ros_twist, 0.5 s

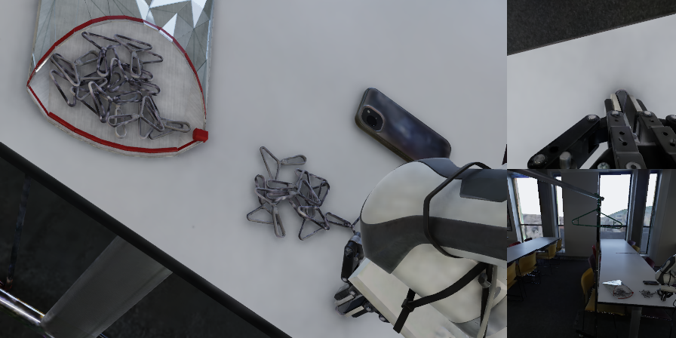R 468 -343 13, 0 0 -100, 79 61 0, 12. Camera 302 210 696, 38 -52 -76, -22 -85 47

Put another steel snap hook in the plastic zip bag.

twist: {linear: {x: 0.026, y: -0.003, z: 0.081}, angular: {x: 0.00, y: 0.00, z: 0.00}}
gripper: {position: 0.000}
